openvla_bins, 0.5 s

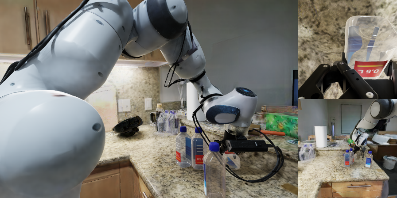R 369 268 709, 10 86 50, -99 5 10, 58. Camera 358, -3 -100 -6

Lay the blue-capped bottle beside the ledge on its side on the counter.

119 85 123 123 133 129 54
